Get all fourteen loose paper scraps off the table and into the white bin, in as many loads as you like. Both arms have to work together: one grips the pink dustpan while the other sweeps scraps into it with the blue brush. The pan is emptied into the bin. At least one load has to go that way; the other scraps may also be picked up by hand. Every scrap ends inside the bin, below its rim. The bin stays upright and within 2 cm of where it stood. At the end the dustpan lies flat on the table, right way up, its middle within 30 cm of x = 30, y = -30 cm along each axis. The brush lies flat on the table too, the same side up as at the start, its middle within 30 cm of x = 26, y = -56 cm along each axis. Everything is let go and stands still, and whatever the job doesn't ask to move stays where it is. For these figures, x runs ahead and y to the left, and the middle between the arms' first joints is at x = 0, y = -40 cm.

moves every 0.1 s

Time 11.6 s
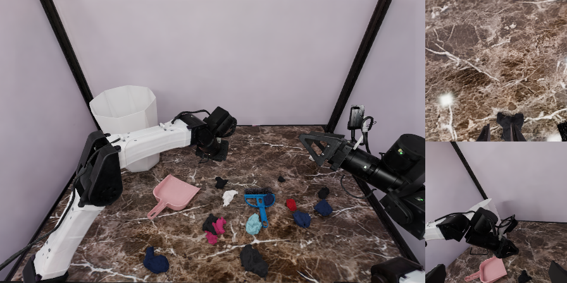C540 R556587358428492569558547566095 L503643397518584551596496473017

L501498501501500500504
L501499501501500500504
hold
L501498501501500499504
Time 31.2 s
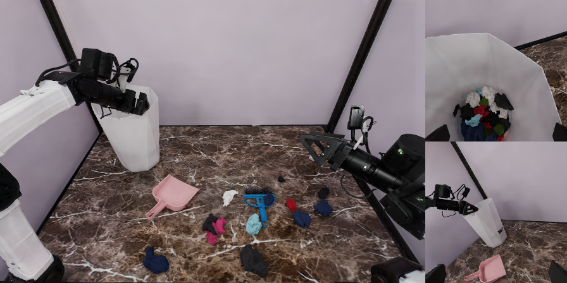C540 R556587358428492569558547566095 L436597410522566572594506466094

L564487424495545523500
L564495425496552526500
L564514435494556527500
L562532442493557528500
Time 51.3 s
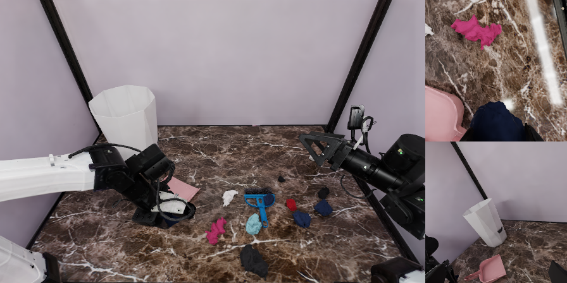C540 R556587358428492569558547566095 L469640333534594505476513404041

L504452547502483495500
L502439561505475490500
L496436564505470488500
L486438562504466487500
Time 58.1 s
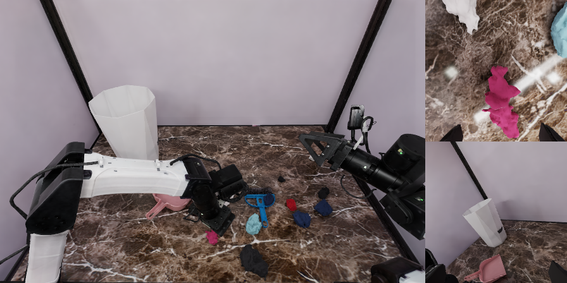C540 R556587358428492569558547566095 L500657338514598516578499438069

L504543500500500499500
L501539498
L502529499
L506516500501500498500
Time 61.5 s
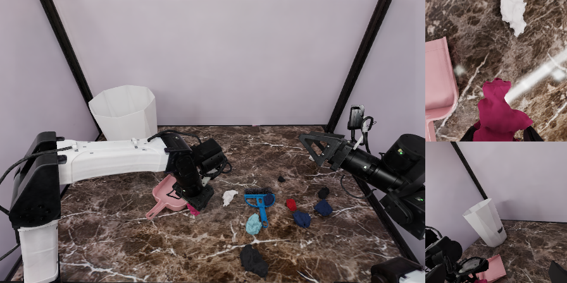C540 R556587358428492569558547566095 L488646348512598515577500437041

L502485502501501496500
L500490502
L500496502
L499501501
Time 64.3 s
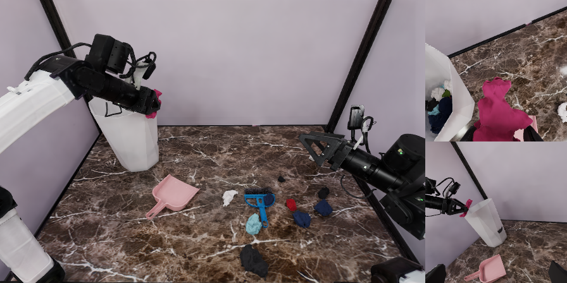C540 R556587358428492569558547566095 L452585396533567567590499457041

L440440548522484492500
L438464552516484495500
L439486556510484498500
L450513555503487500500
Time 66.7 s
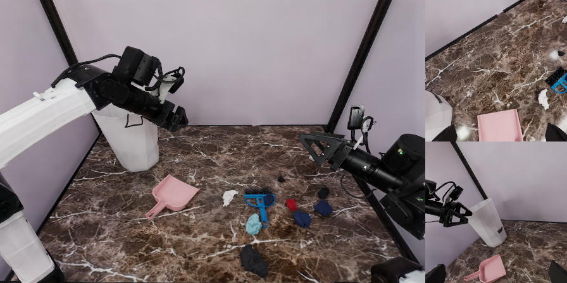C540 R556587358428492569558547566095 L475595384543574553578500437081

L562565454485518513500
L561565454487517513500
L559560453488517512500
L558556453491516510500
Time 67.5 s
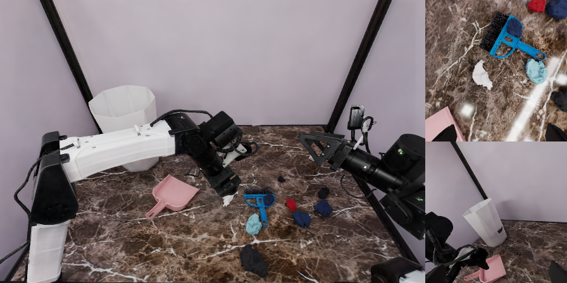C540 R556587358428492569558547566095 L511631353535591520548500413081

L565550459499512501500
L556552467500510500500
L547553473500507499500
L530543484500504499500
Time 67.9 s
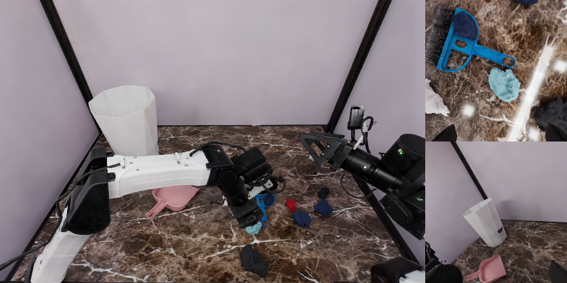C540 R556587358428492569558547566095 L524647342533593513538500407081

L519533492500501499500
L511518498
L508511498
L505510498
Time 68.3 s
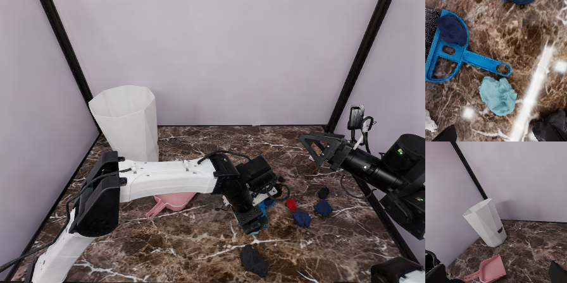C540 R556587358428492569558547566095 L528652341534593513536500407081

L504510498
L503510497
L503510497
L502510497
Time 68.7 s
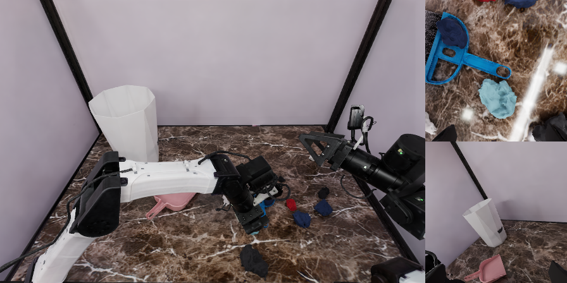C540 R556587358428492569558547566095 L529653341535593514537500407081

L501510497
L500507497
L499503498
hold
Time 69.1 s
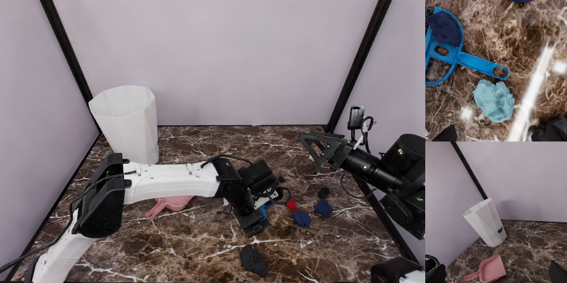C540 R556587358428492569558547566095 L529655340534593513537499407081

hold
hold
L500498500
L500498500
L500498500
L500498500
L500498500
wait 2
L505506507501500498500
L510515513501500496500
L510529512501500497500
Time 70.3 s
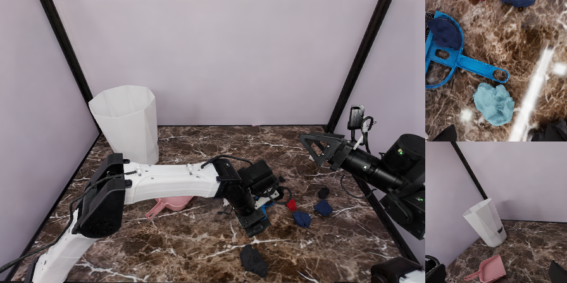C540 R556587358428492569558547566095 L530655340536592513537499407081

L507543509500500500500
L503543507
L503533507
L503521507
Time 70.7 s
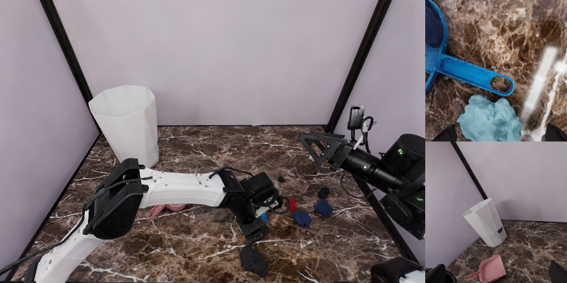C540 R556587358428492569558547566095 L531667341534593513537499407081

L503514507
L500514506500500499494
L498516505500500501494
L498514505500500501488
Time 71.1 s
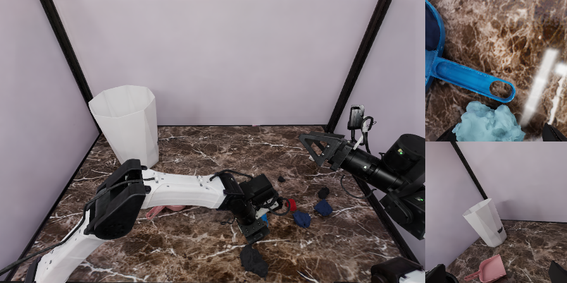C540 R556587358428492569558547566095 L532669341536593513537499407074

L498512505500500501488
L497510505500500501488
L496510504499500502488
L496509504499501502488
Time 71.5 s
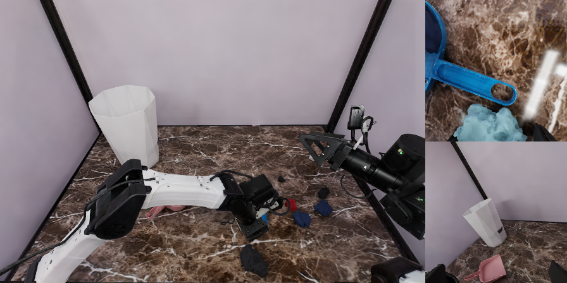C540 R556587358428492569558547566095 L532669342536592514537500407057

L496508503499501502488
L497507501499501502488
L497506500499501502488
L498506498499501502488
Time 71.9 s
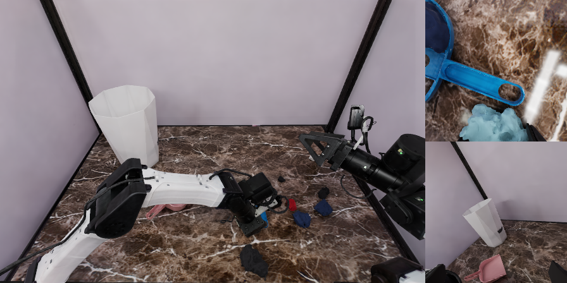C540 R556587358428492569558547566095 L532669343536592515538500407044

L498506498499501501488
L496507497498501503494
L494508496498501504494
L489502495497501505494
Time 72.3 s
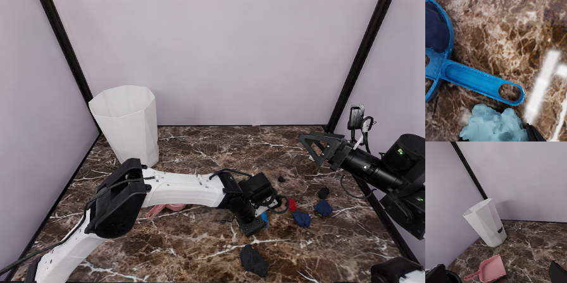C540 R556587358428492569558547566095 L532669343536592515538500407044

L483495494496501507504
L474475499496499507500
L465455505496497507500
L456438516497494506500
L454423527499491501500
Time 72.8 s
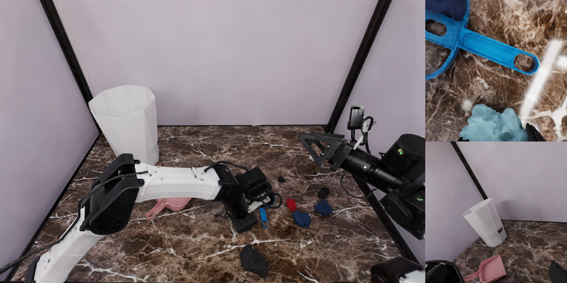C540 R556587358428492569558547566095 L523664345527595512541500409044

L464423528501492497500
L472433524502493495500
L483455511501497497500
L491473502
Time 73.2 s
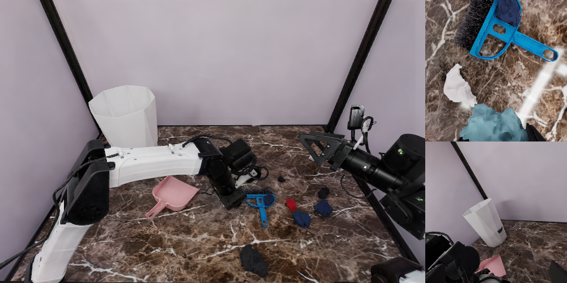C540 R556587358428492569558547566095 L515650353528595515548500412044

L497480497
L499479498
L500479499501501497500
L501478499501501496500
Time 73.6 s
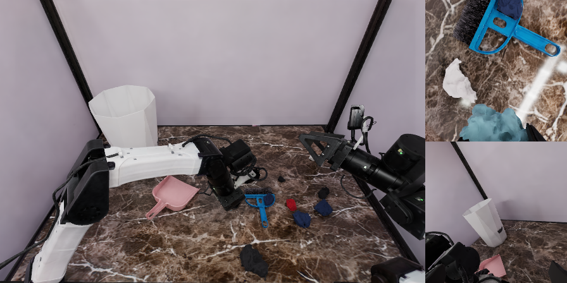C540 R556587358428492569558547566095 L514650352527595515548500412044

L502478500501501496500
L503479500502501496500
L503484501502500497500
L502492501
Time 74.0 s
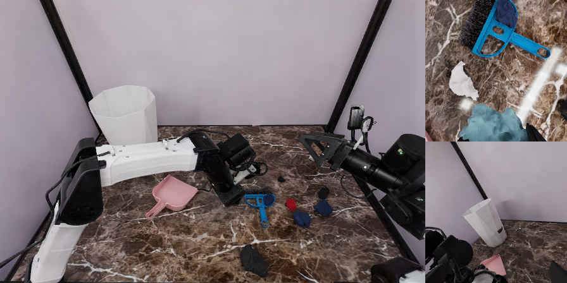C540 R556587358428492569558547566095 L515645352530594516547500412044

hold
L500504500
L500505500
L500504500
L500504500
L500504501
L500504501
L500504501
L500504501
L500504501
R505523501492502491494 L494498505
R510546502484504483494 L488492510499501500500
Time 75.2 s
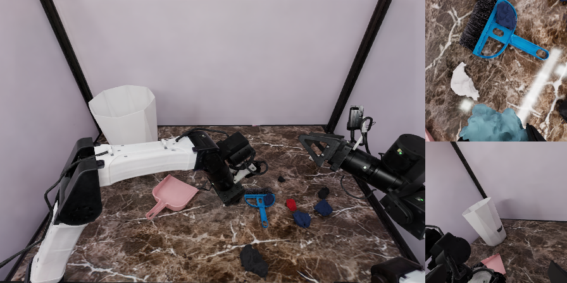C540 R557590358428496569560547565092 L514644353530594516547500412044

R524557502478509473488 L477472526501497497500
R537557503477514467488 L466453543504493493500
R549549504477519462488 L457432555508489489500
R555550503475521459488 L453416558511487485500
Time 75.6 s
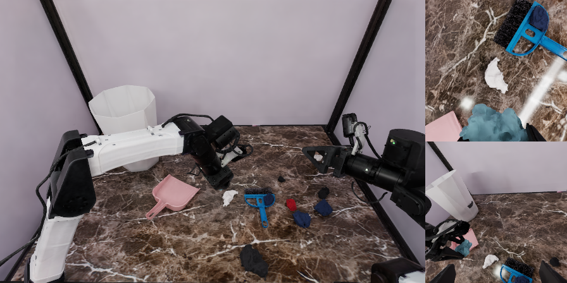C540 R566602360441528576579540547075 L504636366531592521556500417044

R556554504473522458488 L451411553513487483500
R557558506471523458488 L449416549514486484500
R542559505472518462493 L445424544514486485500
R527553504475513466500 L443428543514485486500
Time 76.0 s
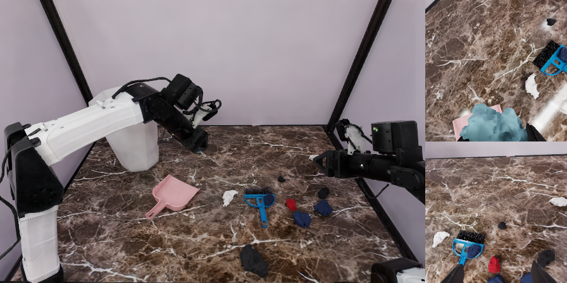C540 R578615363469560574595520523062 L490615381539584537568501427044

R512538501482507474500 L440430541515484486500
R505525500488504481500 L437429539516483486500
R506508500495503488500 L435429537517482487500
R506498501499503493500 L432430536518481487500
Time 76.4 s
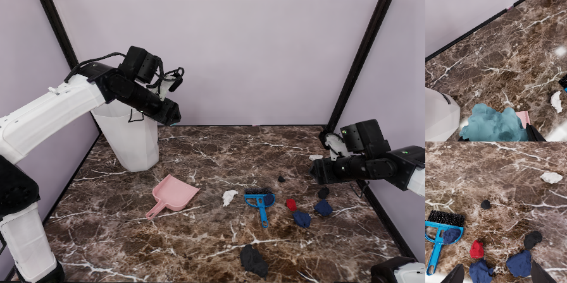C540 R579627363487578562598503518061 L466595395537574556582502443044

R505495501500502496500 L428437539517479489500
R503495500500501497500 L424445542516478490500
R502496500 L423467548511477493500
R501496500 L423487552507477496500
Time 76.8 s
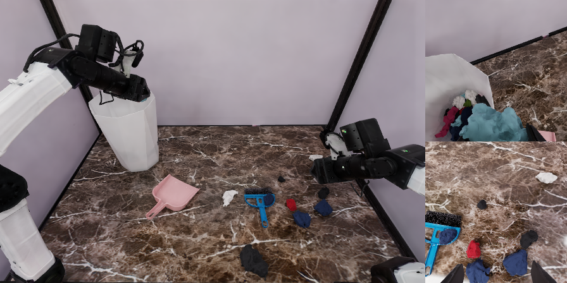C540 R580627364489578562599501517061 L442582407527564572593501464044

R501496500 L433509549501481498500
L443528548497484500500
L461533536495489500500
L474527525496492500500
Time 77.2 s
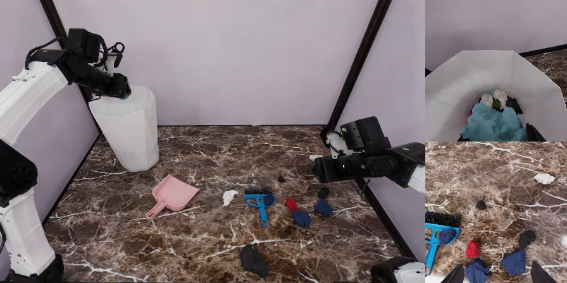C540 R580626363490578562599500516061 L424590419514568572598500480044

L487508515500496499540
L494497509502497499540
L496493508503498499540
L497495508503498499513
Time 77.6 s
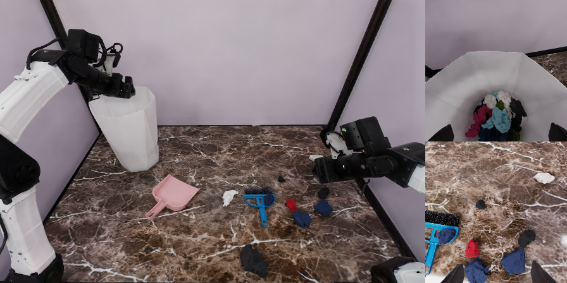C540 R580626363490578562599500516061 L422589421513567573598500482090

L506498503501501499508
L515498498501503500500
L540495484500510501500
L561492472499517502500
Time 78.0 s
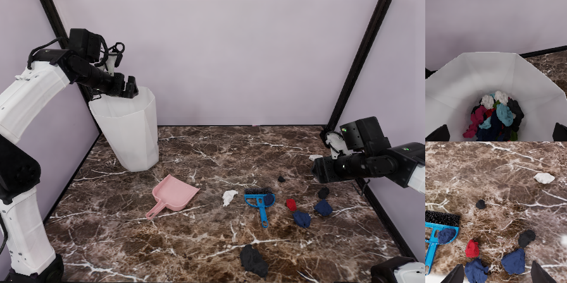C540 R580626363490578562599500517061 L424589420514567573598500480094

L578496455496524504500
L580497443495527507500
L571503434493530510500
L565510430491531512500
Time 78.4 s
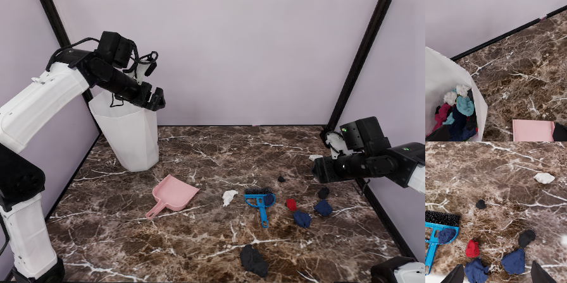C540 R580626363490578562599499517061 L453591404530574561588504452094

L559522428489534515500
L556532427486536517500
L555538427486539518500
L554543428486541519500
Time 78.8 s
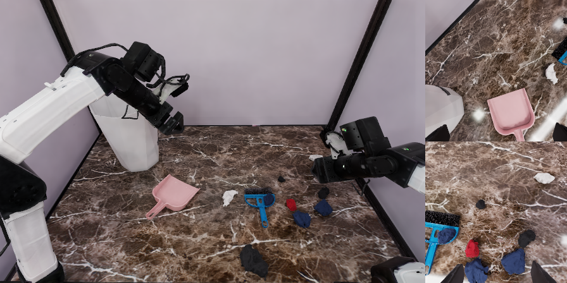C540 R580626363490578562599499517061 L471597382535584541565509424094

L557548432487543519500
L559550434488544519500
L560550435491545517500
L560548435492546514500
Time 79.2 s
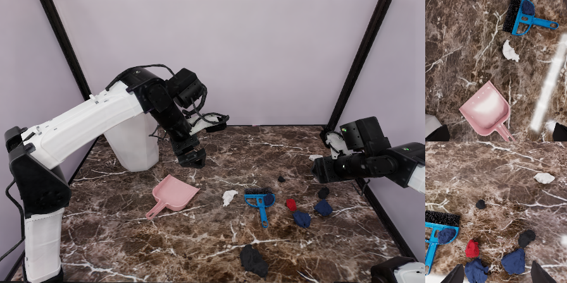C540 R580626363490578562599499517061 L488609365532593520531510405094

L559548434494545511500
L559548435495545509500
L557551434496543507500
L557552434497542506500
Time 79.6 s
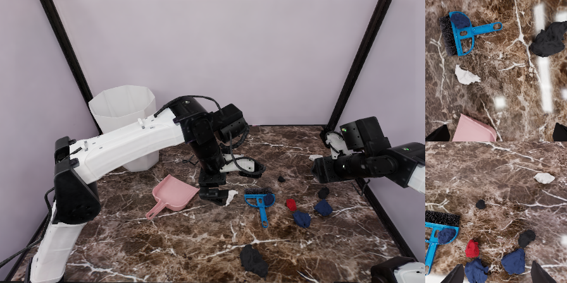C540 R580626363490578562599499517061 L509625342525597502482506402094

L554556434497540504500
L554557436498538501500
L542559442497531501500
L533558449497526501500
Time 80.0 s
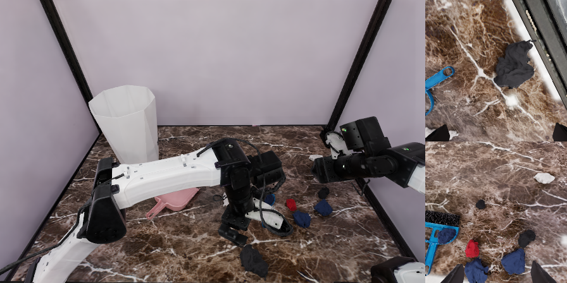C540 R580626363490578562599499517061 L523642323520598492449503414094

L519547464497517501500
L506542476496511503500
L498532486496506504500
L498523491496504503500
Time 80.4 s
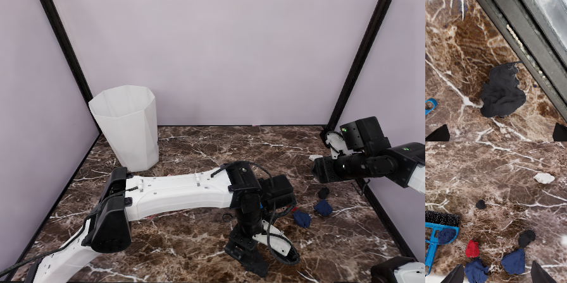C540 R580626363490578562599500517061 L526650316518598490440503420094

L498517494497503502500
L496516494496502502500
L495516494496502503500
L495514493496502503500
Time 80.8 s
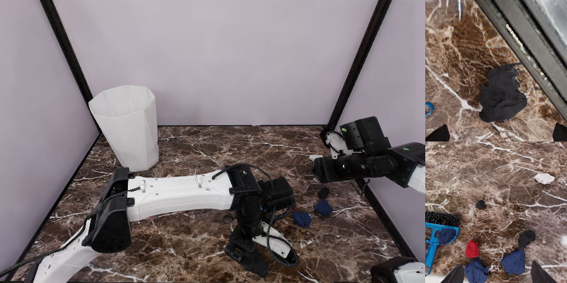C540 R580626363490578562599500517061 L526652316518598489439502421094

L497509494497502502500
L498508496498501502500
L497507498
L498505499
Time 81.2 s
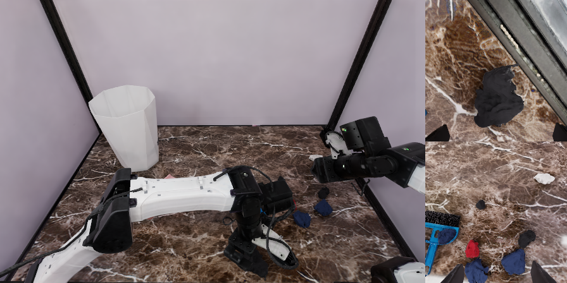C540 R580626363490578562599500517061 L526654315517598487438500421094

L498502500
hold
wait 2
L502509505500500498500
L505519510501499496500
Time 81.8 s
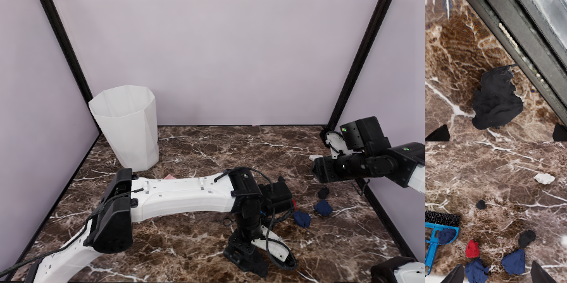C540 R580626363490578562599500517061 L525656315516598486438499422094

L503531508500500498500
L502534507500499498500
L505526506
L505523503
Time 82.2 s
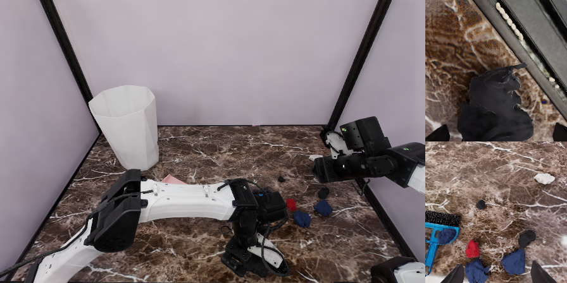C540 R580626363490578562599500517061 L524667315514598486438498422094

L506516503
L506511504501500498500
L504509503500500499494
L501510502500500500494
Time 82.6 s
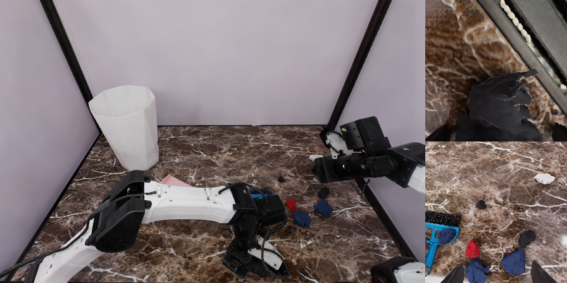C540 R580626363490578562599500517061 L525669315516598486438499422091

L500510502500499500488
L498510501499500501488
L497509501499499502488
L496509501500499502488
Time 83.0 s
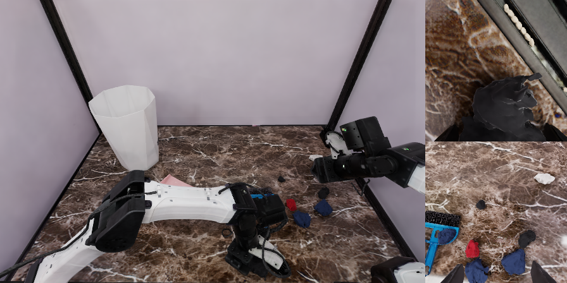C540 R580626363490578562599500517061 L526669316518597486438500422077

L496508501500499503488
L496507501500499503488
L495507502500499503488
L495506502500499503488
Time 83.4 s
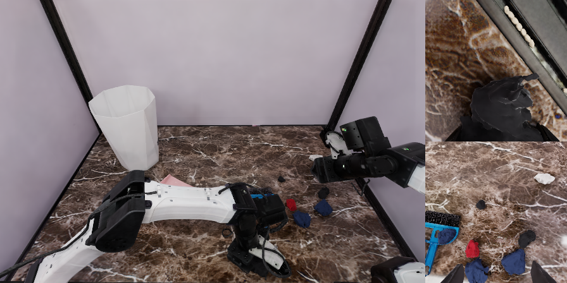C540 R580626363490578562599500517061 L526669315518597486438500422061

L495506502500499503488
L495506502500499503488
L492507501500499504488
L489507500500499506494
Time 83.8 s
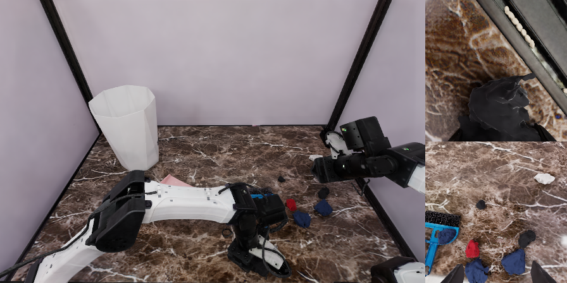C540 R580626363490578562599500517061 L526669315518597486438500422058

L483499501499497508494
L478491502499495510494
L471471513499487511504
L465452523499480511500
